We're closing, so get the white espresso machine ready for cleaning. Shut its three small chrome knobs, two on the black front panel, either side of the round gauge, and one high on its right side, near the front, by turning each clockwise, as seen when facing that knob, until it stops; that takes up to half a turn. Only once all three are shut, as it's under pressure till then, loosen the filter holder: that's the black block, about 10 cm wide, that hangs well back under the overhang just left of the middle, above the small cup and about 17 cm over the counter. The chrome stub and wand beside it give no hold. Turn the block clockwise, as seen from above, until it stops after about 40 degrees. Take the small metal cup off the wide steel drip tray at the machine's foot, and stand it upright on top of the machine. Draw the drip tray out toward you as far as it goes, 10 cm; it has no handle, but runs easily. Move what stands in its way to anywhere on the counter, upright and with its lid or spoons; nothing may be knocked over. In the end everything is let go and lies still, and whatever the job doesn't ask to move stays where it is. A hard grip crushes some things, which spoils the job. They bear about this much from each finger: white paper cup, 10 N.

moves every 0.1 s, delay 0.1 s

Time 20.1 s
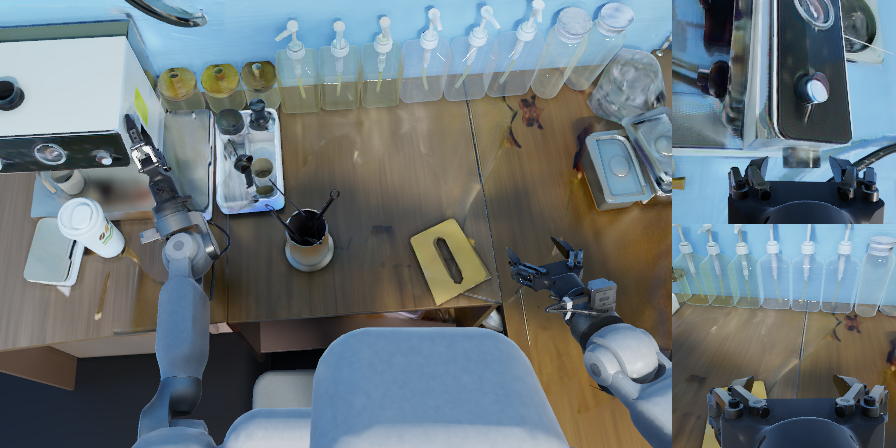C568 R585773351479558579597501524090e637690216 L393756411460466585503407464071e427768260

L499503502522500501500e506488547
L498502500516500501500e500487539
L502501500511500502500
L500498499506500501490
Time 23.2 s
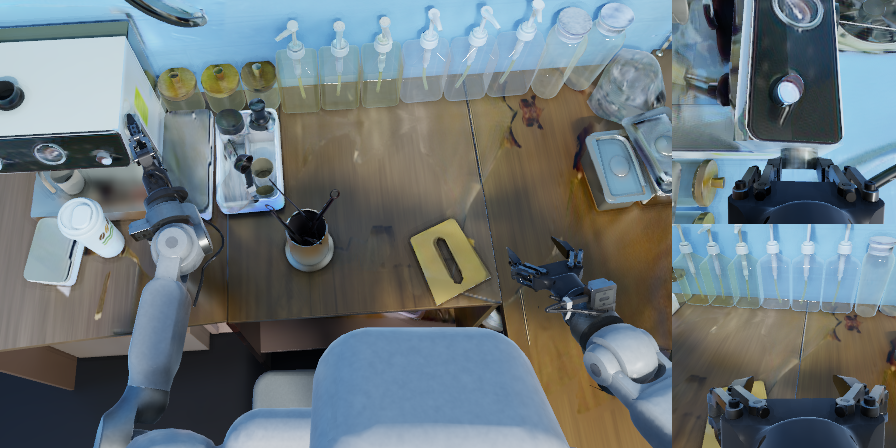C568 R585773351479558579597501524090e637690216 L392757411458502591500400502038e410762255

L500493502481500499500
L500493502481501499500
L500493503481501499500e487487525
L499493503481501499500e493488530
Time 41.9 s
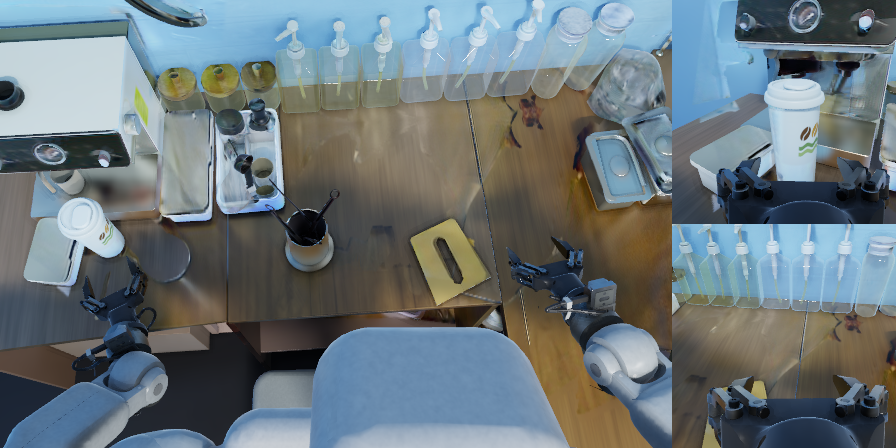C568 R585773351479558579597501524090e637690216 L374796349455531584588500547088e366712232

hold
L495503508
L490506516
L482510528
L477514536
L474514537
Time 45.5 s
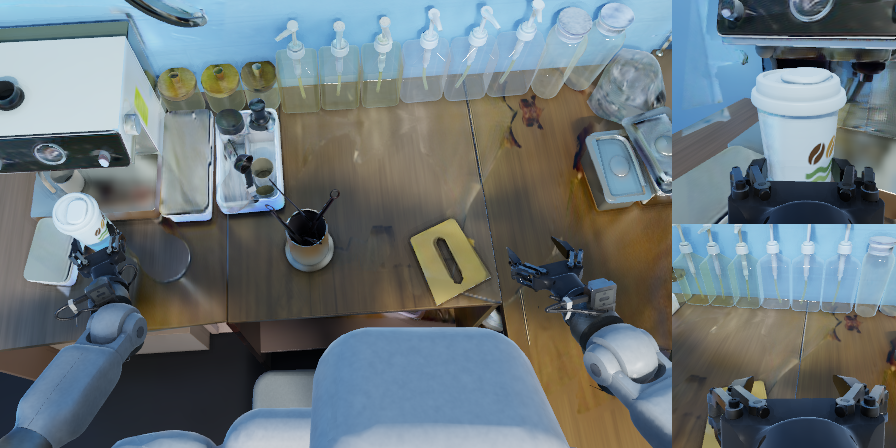C568 R585773351479558579597501524090e637690216 L361800372455532584588500547069e372726237

L501502499
L501502499
L500502499
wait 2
L510501497500504500500
L520501495500508500500
L539500494500514500500
L553498494500518500500
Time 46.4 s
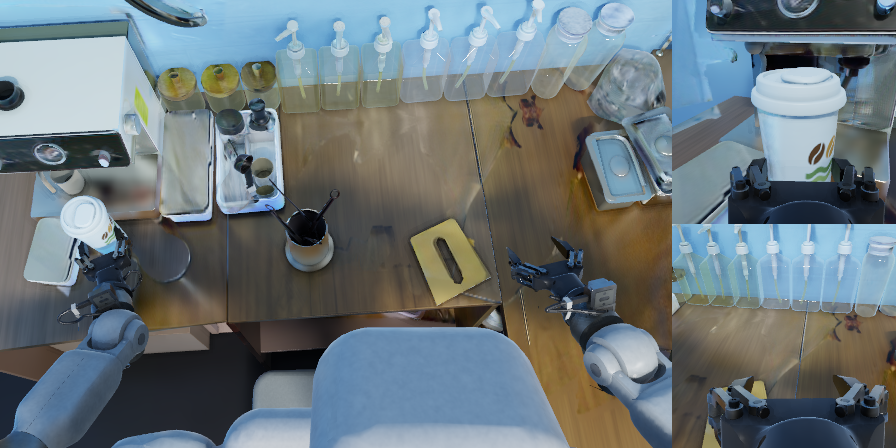C568 R585773351479558579597501524090e637690216 L367801370462532587592500540069e371724236

L562499494500519500500
L563499496500520500500
L564500499500520500500
L561499502500519500500
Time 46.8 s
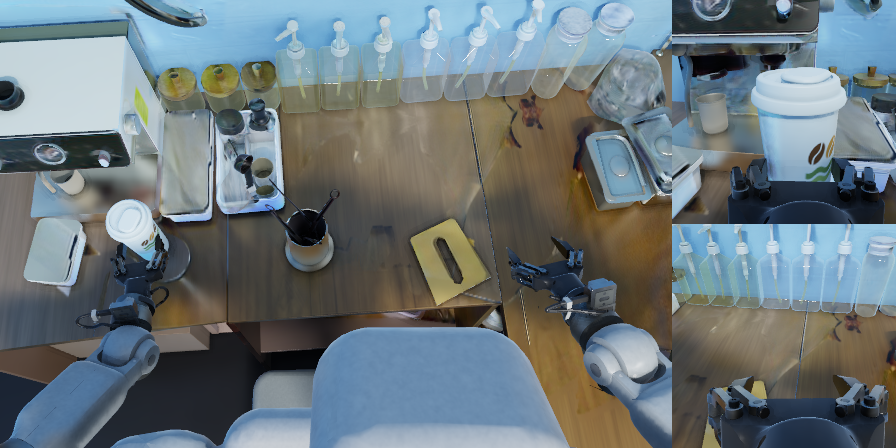C568 R585773351479558579597501524090e637690216 L391801368487532594599500514069e369721235

L561499506500519500500
L560498509501518500500e507515503
L560499510501518499500e509519504
L559499511500518499500
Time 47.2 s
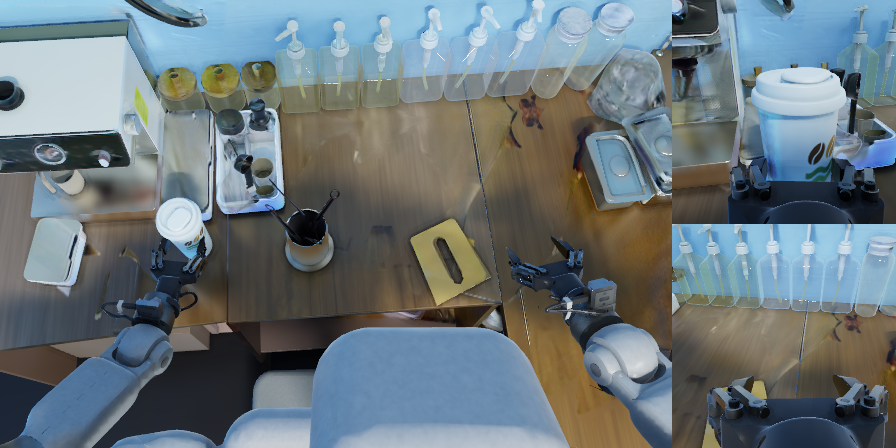C568 R585773351479558579597501524090e637690216 L417802369513532594599500486069e371724236

L548500511500514500500
L540501508501511500500
L524508503500507500500
L510513502
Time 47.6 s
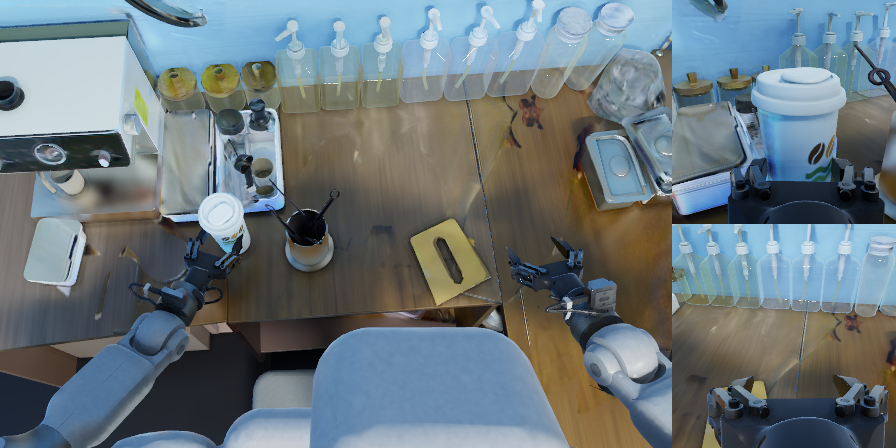C568 R585773351479558579597501524090e637690216 L437803372532532589594500466069e374731240

L502510501500500500520
L501503501500500500520
L499499501501500500515
hold
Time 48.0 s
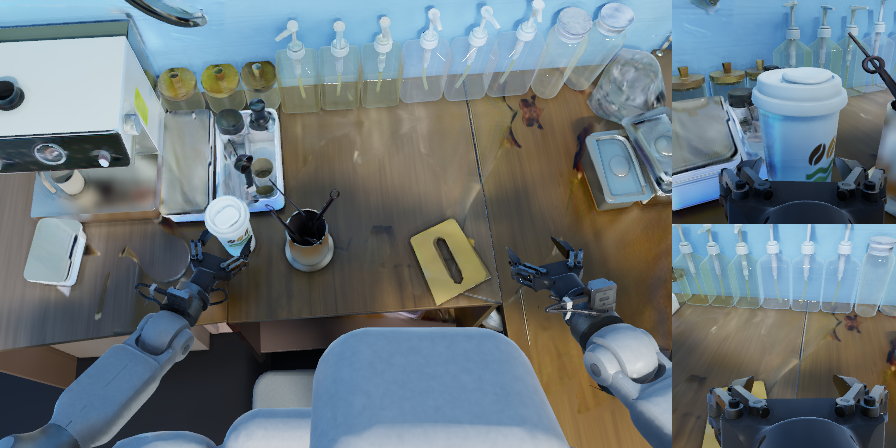C568 R585773351479558579597501524090e637690216 L438806372532532589594499466087e376733240

hold
hold
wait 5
L497496490
L494493480
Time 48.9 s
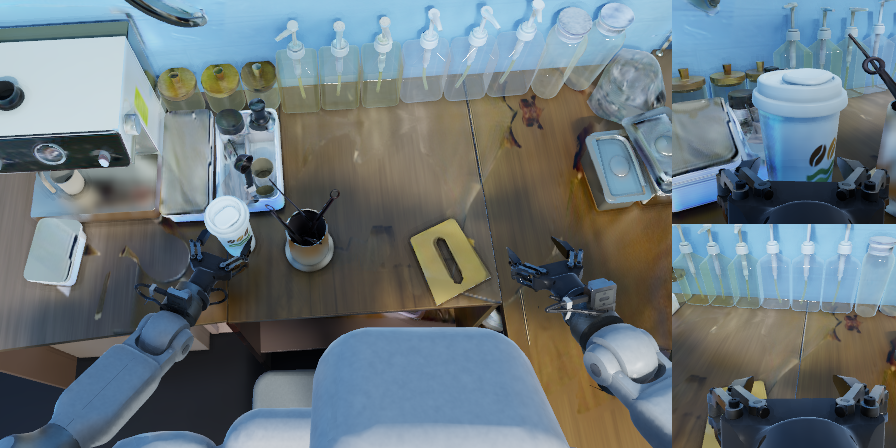C568 R585773351479558579597501524090e637690216 L437805371532531589594499466088e374730239

L490489466
L490485457
L489487460501491501481
L487489468502481502481
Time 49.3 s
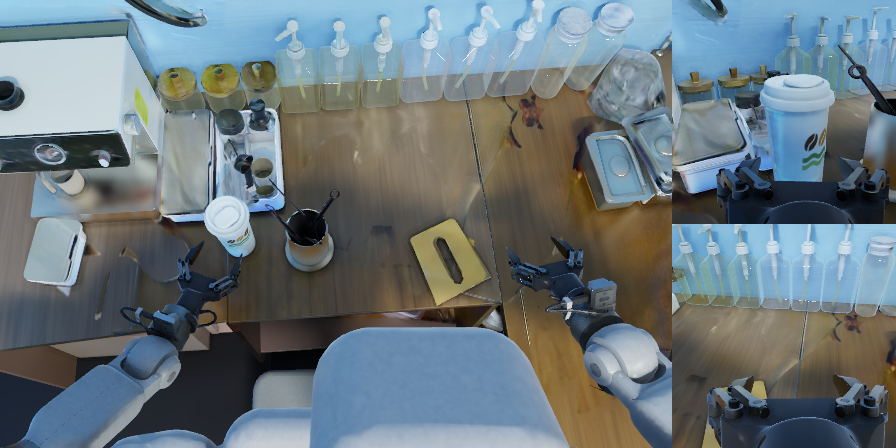C568 R585773351479558579597501524090e637690216 L431800357526530592596502473083e371723234

L489491480503474501487
L486492493505470500500
L482493499506468500500
L478494499505467501500e547557484
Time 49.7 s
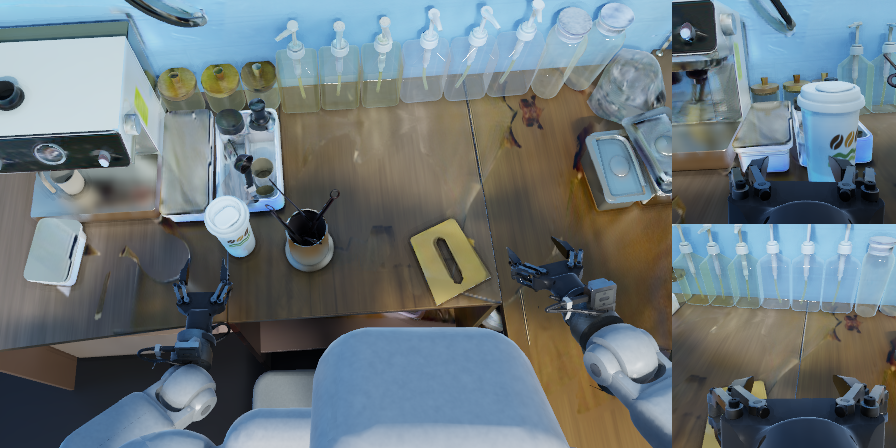C568 R585773351479558579597501524090e637690216 L424797352490525596599505509071e376730227

L473494502504467500500e551555491
L467494503503467499500
L457497505501467497500
L451501507499468494500
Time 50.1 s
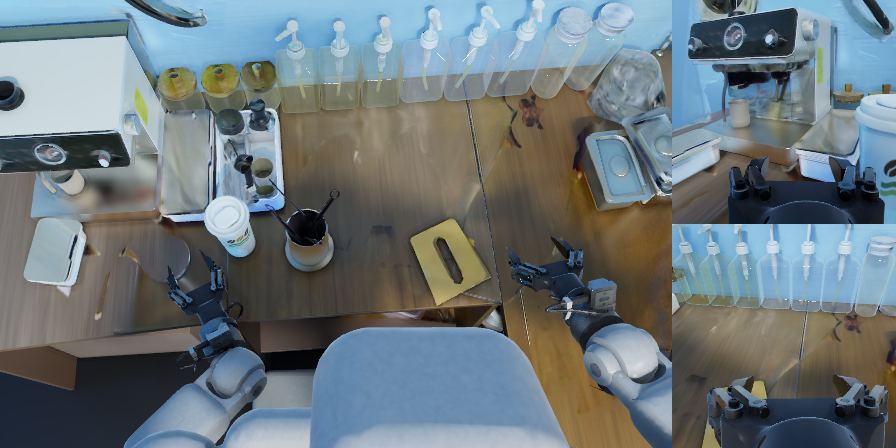C568 R585773351479558579597501524090e637690216 L412796352446522581584503555071e397752225

L441506509497469491500e549533518
L435509509495471489500e549530523
L431516507494473486500
L431517509493476485500
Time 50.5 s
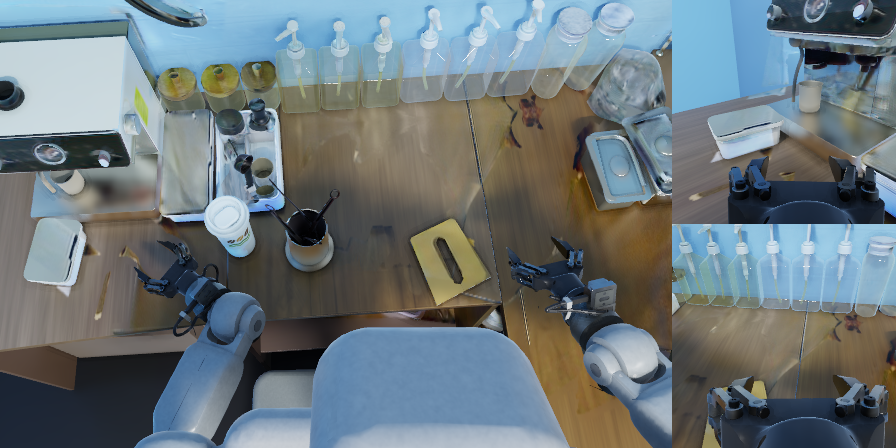C568 R585773351479558579597501524090e637690216 L385801356421539547550498587071e416765236

L436518509493479485500e521510546
L440519508494480485500e521506550
L456520502495484488500
L467515497496488492500
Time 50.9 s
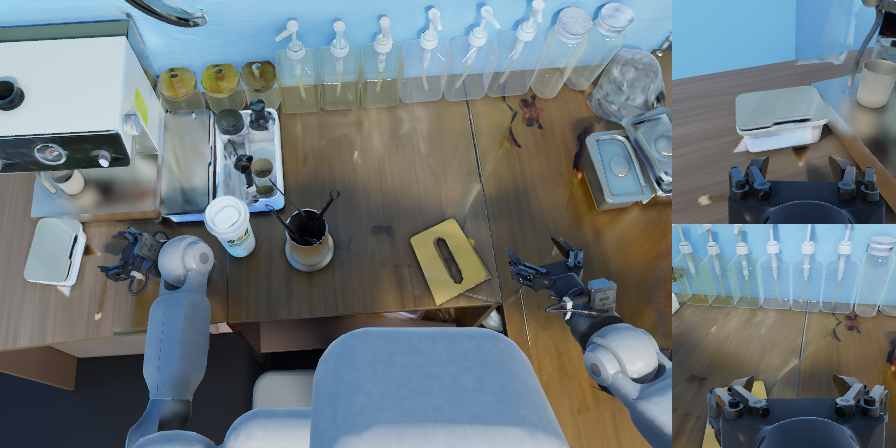C568 R585773351479558579597501524090e637690216 L362808359421558521525499597071e422767251

L486510497497495495500
L494503499e505501505
Le505501501
hold
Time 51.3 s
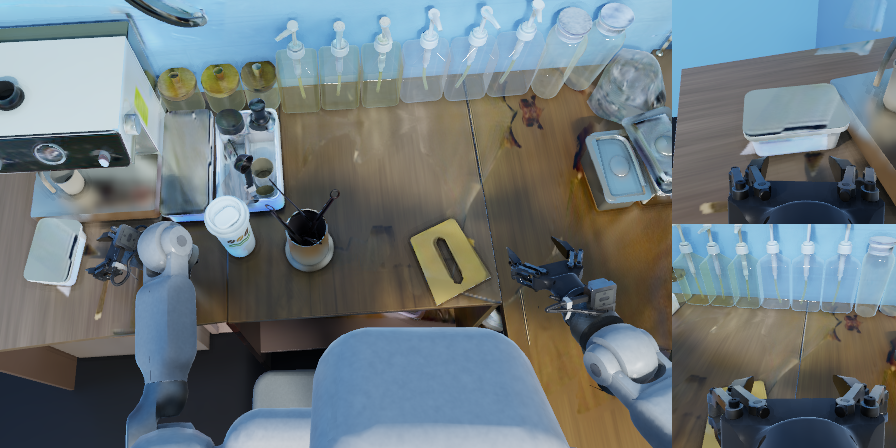C568 R585773351479558579597501524090e637690216 L359811359423562516520501598071e423767257

hold
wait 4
L494505501
L488511503501499501500
L479517505
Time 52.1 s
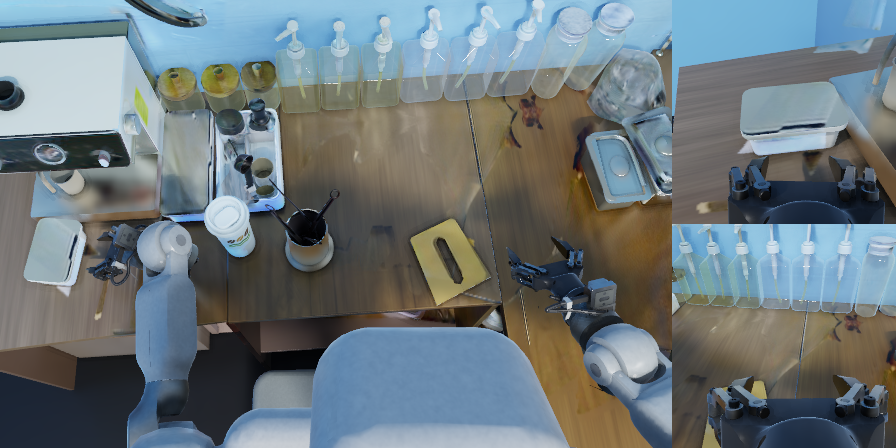C568 R585773351479558579597501524090e637690216 L358813359423562516520500598071e423767258

L475521506
L476516503e497497511
L481511500e500498508
L485506499
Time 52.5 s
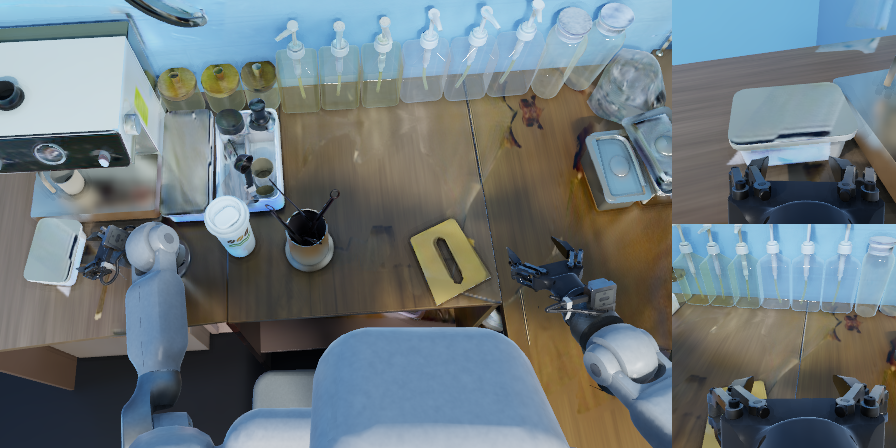C568 R585773351479558579597501524090e637690216 L348819362423561516520500598071e421766261

L486503499
L478499496
L471499495
L468499493
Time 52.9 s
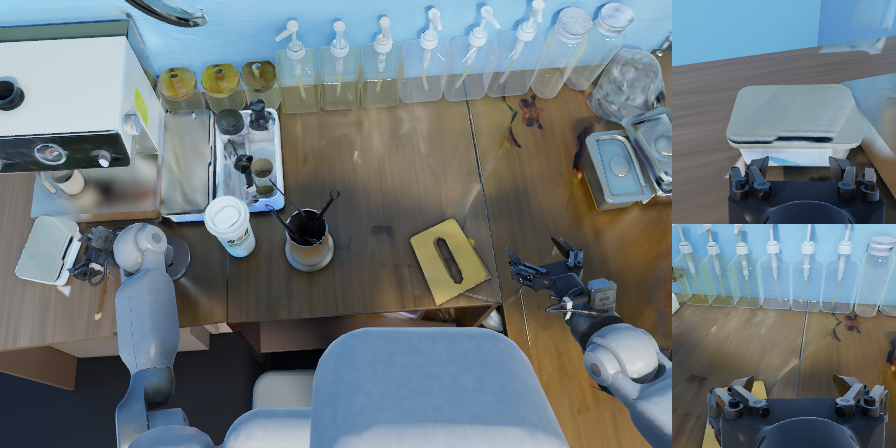C568 R585773351479558579597501524090e637690216 L342820361423562516520500598071e419765262

L468500492
L468499493
L468499493
L468499493
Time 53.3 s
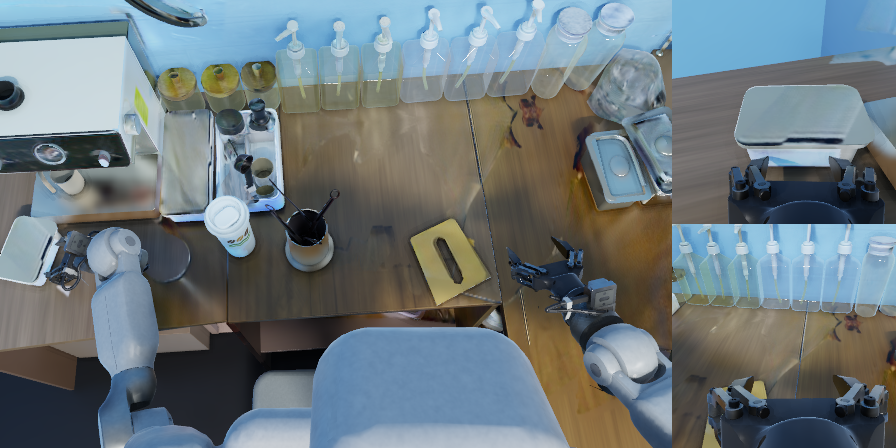C568 R585773351479558579597501524090e637690216 L330820359423562516520500598071e413762262

L468500492
L468499492
L468499492
L472500494
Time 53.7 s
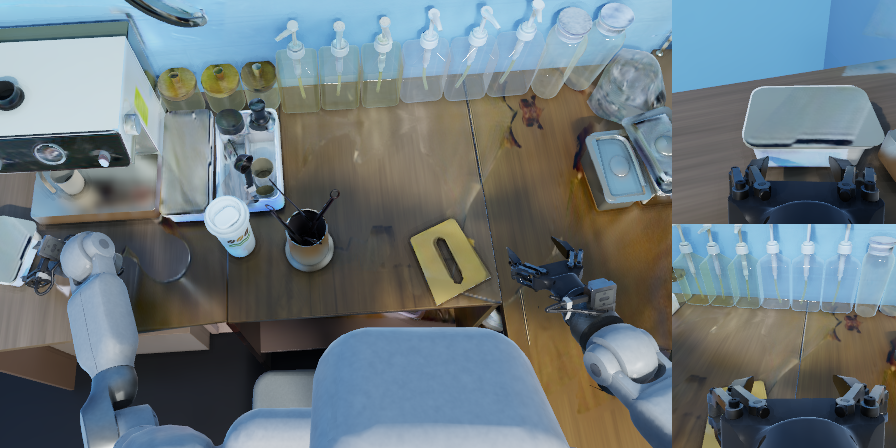C568 R585773351479558579597501524090e637690216 L317820357423562516520500598071e407760262

L476500494
L487500496
L495499498
L499500500
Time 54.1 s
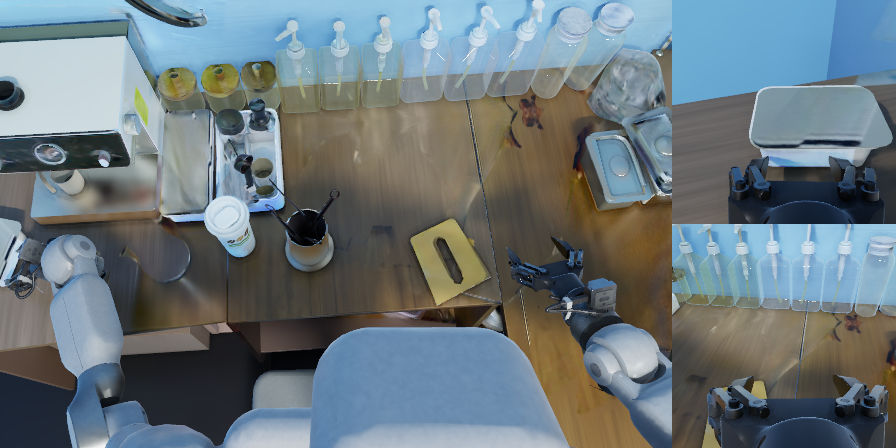C568 R585773351479558579597501524090e637690216 L310820355423561515519500598071e404757263

hold
L510493498
L520485496
L536481506500502502495
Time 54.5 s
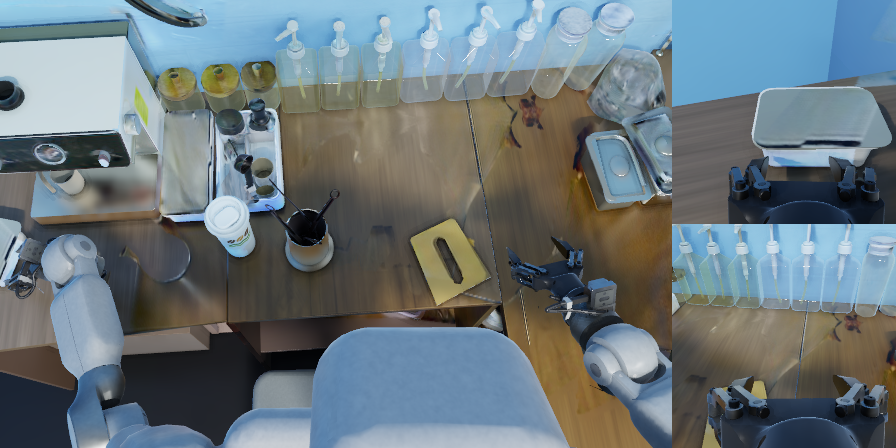C568 R585773351479558579597501524090e637690216 L312818354422561515519500598071e405758262

L545480515500504504495
L554483529501508507500
L555485536502510509500
L555485541504514510500
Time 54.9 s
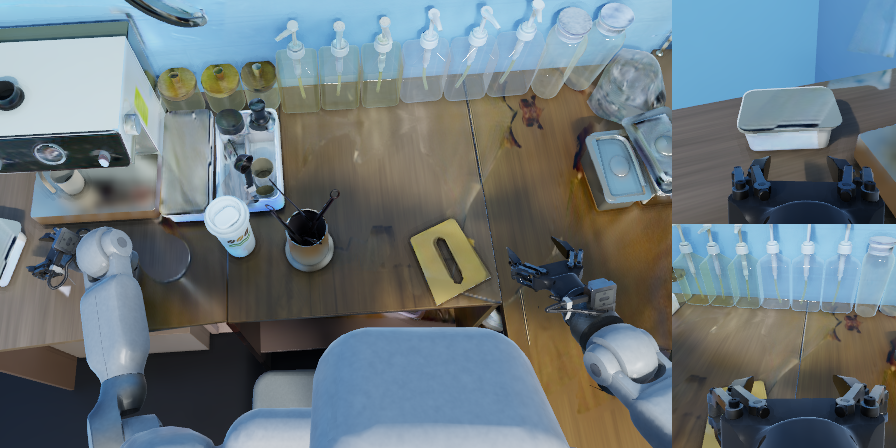C568 R585773351479558579597501524090e637690216 L332810364419554523528501596066e411762258

L552483542505517512500
L549482543506519513500
L549482545507521513500
L539483538506517510500
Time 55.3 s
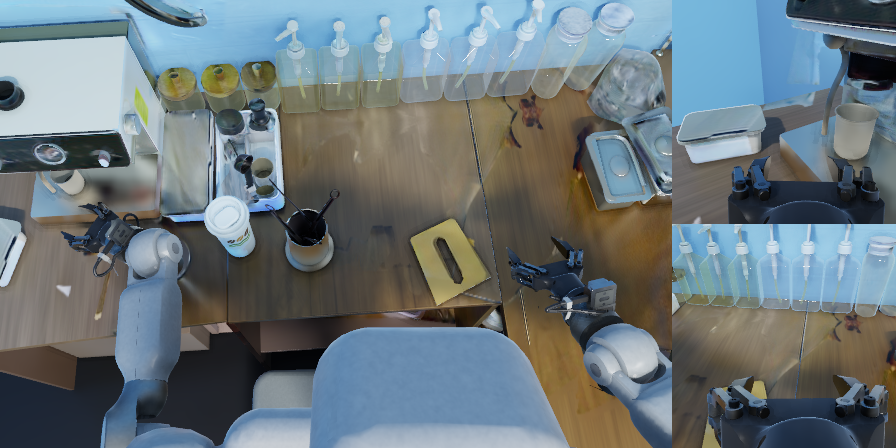C568 R585773351479558579597501524090e637690216 L350802379419537545548500588066e413764257

L528485530504512508500
L513490517503506504500
L504497506
hold
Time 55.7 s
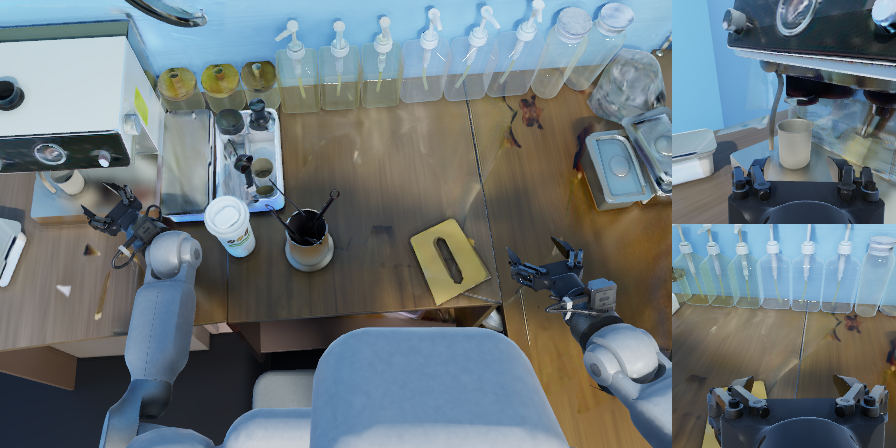C568 R585773351479558579597501524090e637690216 L360797389424528558561500580066e413763257

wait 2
L492503505
L485505510
L473509517
L465512522
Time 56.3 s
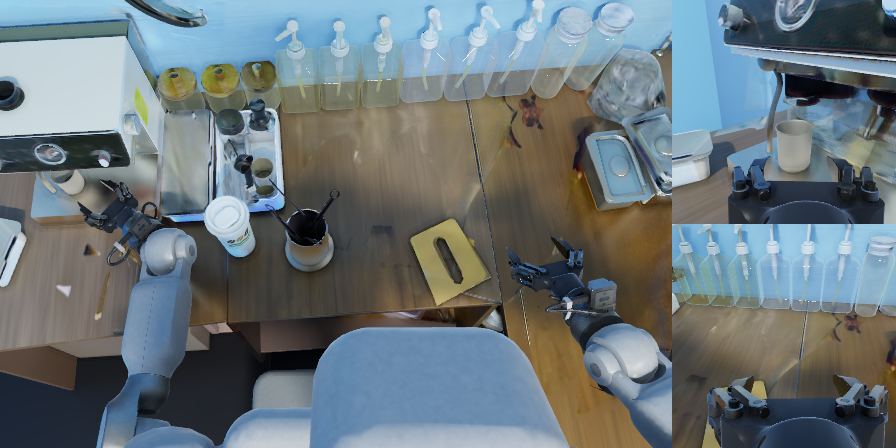C568 R585773351479558579597501524090e637690216 L356799393424527559561499579066e412762260

L465512521
L469512517498499501500
L476511514
L479508512
